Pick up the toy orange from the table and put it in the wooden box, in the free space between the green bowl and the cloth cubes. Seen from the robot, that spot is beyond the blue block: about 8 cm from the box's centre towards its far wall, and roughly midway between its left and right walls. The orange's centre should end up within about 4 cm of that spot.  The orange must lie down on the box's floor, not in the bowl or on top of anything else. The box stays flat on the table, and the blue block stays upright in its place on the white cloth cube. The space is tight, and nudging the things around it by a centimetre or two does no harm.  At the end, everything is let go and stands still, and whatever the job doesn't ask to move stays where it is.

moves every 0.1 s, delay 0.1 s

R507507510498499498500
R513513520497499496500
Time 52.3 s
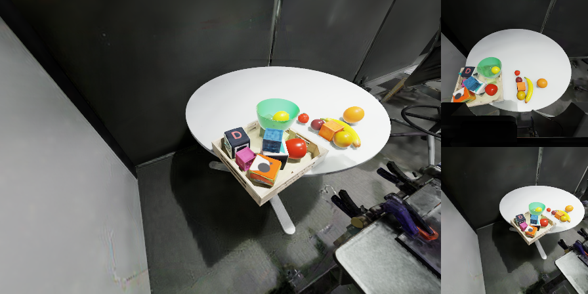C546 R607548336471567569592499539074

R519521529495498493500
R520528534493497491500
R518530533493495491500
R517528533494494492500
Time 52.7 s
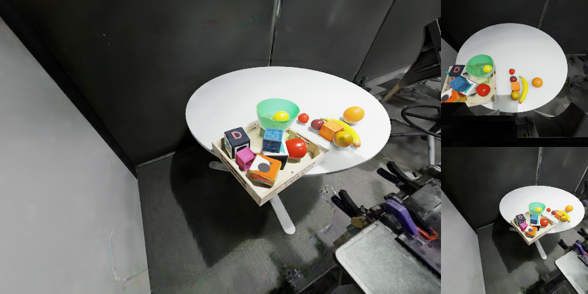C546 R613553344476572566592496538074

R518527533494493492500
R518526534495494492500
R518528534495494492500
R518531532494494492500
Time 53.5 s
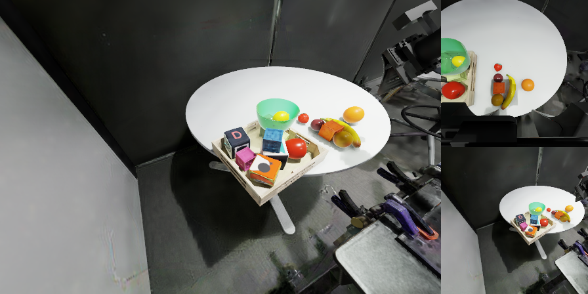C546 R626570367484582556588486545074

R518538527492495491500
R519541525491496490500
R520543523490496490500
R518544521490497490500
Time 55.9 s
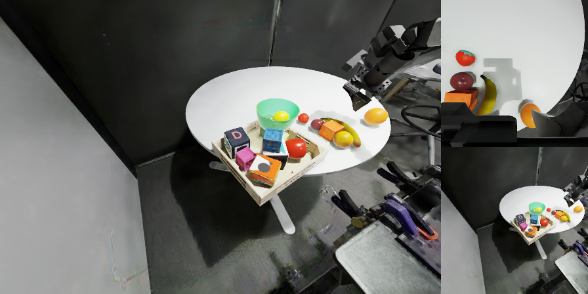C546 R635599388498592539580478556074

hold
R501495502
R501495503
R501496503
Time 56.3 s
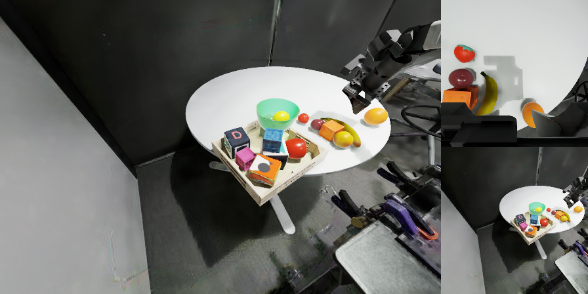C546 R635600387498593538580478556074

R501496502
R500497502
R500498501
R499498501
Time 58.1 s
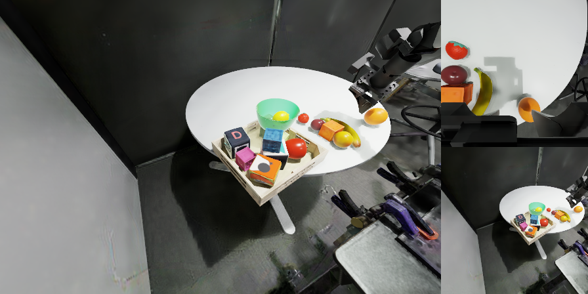C546 R644598385501592539583478551074

R524493491501505500500
R516496490500503500500
R511500493499502500500
R509502495
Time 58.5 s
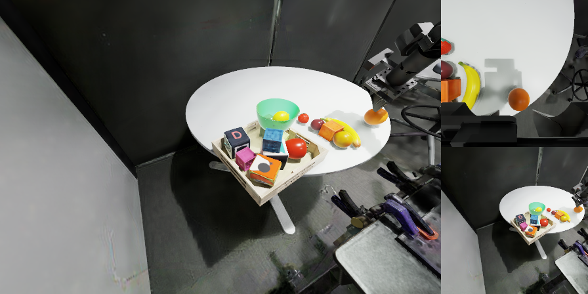C546 R651596384503592540586477546074

R508503497499502500500
R509505497
R510507497499502500500
R510508497499502500500
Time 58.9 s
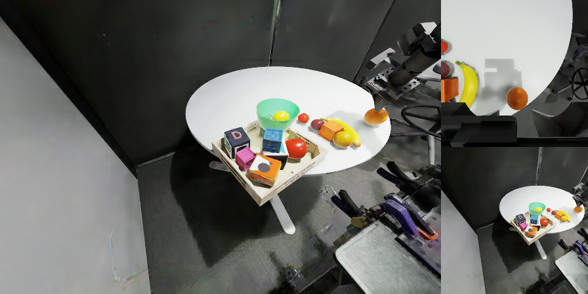C546 R653596384504592540587477544074

R508509496
R505509495
R502510495
R501510494
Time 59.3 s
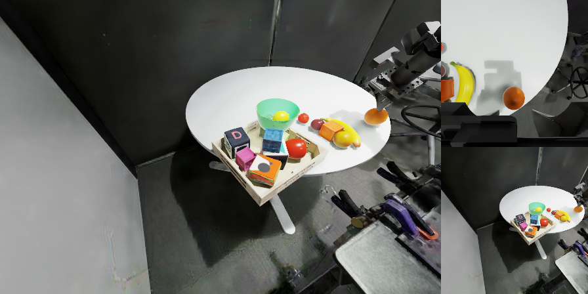C546 R655596385505591541587476543074

R500509494
R500508494
R500506496
R501504498
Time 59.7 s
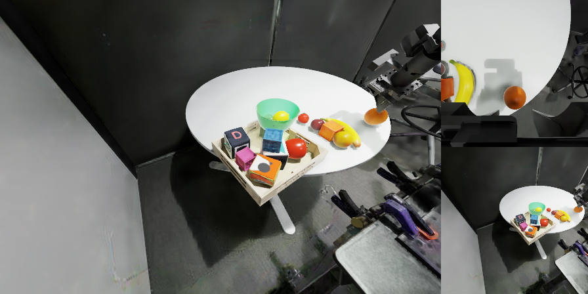C546 R655598384505592540587477543074

R501503499
R500503499
R500503499
R500503499
R500503499
R500502499
R500502499
R500502499
R500502499
R500502499
R500502499
R500502499
R499502499
R499502499
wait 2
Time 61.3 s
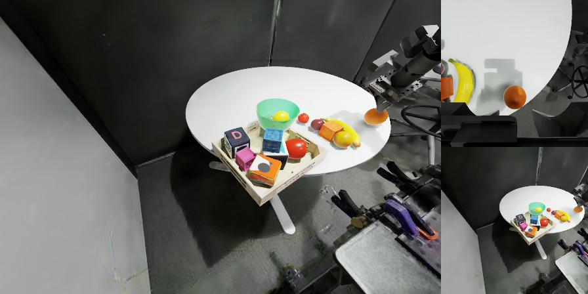C546 R655598383505592539587477543074

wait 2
R498507507
R496514515
R495520520
R497519521
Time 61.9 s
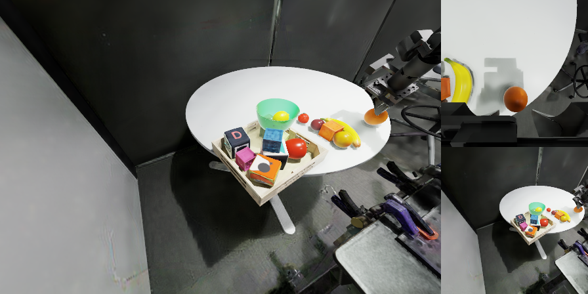C546 R656604385504593536587479544074

R497508516503501500500
R499503516505501499500
R500501517507501499500
R500502517507501500500
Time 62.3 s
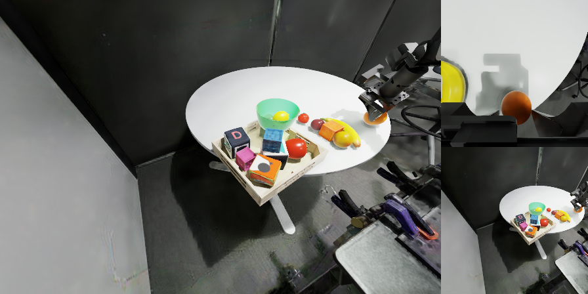C546 R656610386504594534587480544074

R501504515506501500500
R501506512505501500500
R501507511504501500500
R500506509504501500500
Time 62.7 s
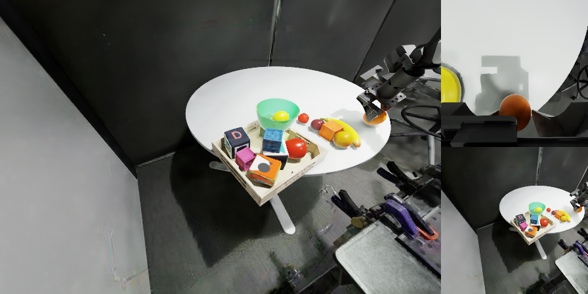C546 R656612388505593536587479544074

R501506508503501500500
R501506508503500500500
R501505508503500500500
R501503508504500500500
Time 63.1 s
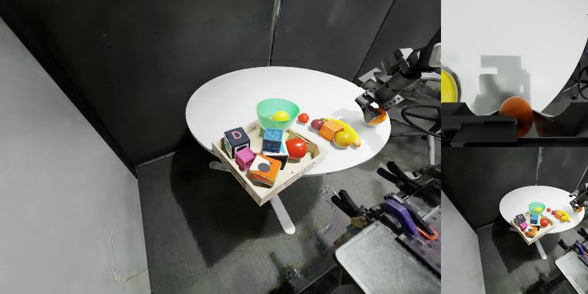C546 R656614388505593536587479544074

R501500508504501500500
R501498507504501500500
R501497507503501500500
R501497507503501500500
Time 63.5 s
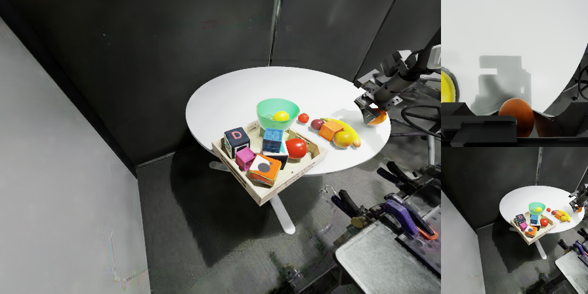C546 R656615388505593537587478544074

R501497506
R501498505
R501498504
R500498503
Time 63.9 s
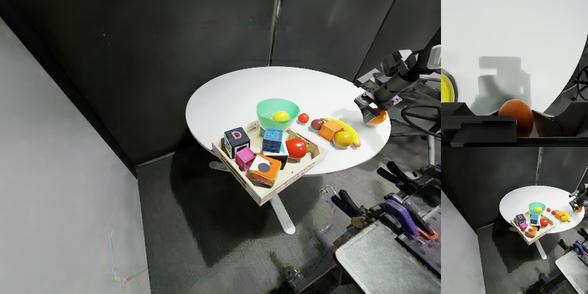C546 R656615389505592538587478543074

R500499501
hold
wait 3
R500499501500500500478
R500499501500499500478
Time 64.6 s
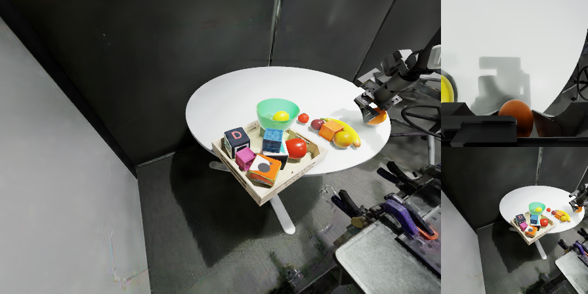C546 R656615390505592539588478543069

R500499501500499500483
R500499500500499500486
R500499500500500500486
R500499500500500500486
R498485498501498500490
R496472495501497500490
R486453491502492501490
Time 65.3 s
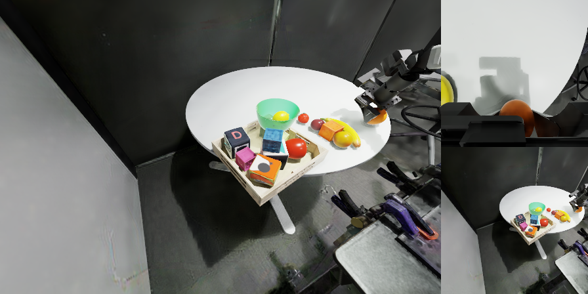C546 R656615390505592539588478543066

R477434487503488501490
R465420485505485502490
R469435488505487502490
R460444483504486502490
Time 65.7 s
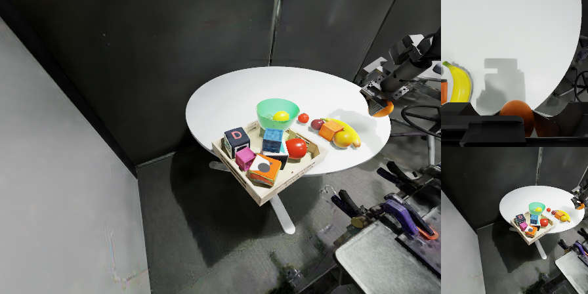C546 R652601388501591541584477548066

R454458477501485502490
R447461470499484502490
R446461471500484502490
R449461475501486502490
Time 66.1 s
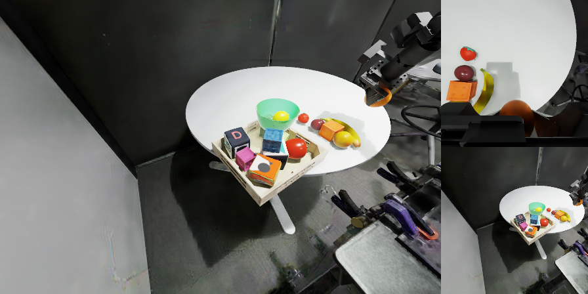C546 R638589385493590544578477559066

R456463477502488502490
R473474481501492501490
R474476481501492501490
R469475481501491501490
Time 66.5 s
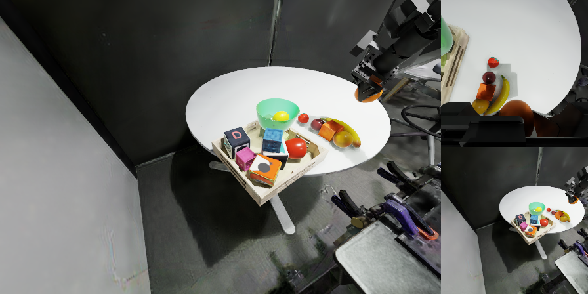C546 R624582381486589544571478567066

R462472479502490501490
R469473482503491501490
R466471482504491502490
R466470482504491502490
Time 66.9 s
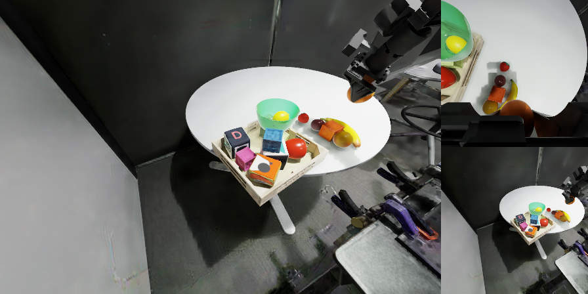C546 R614579378482589543565478573066

R463470481504491502490
R472474483503493502490
R468473484503492502490
R466471484504492503490
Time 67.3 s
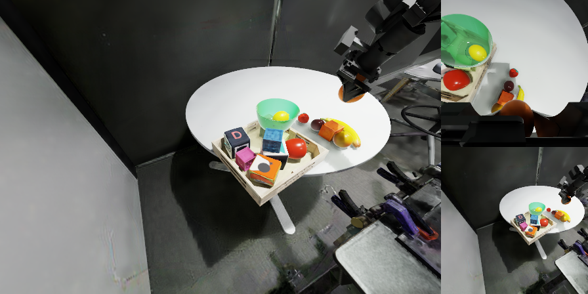C546 R604576374477588542558478578066

R460468484505491503490
R470472486504493503490
R467473484504493503490
R466475484504493503490
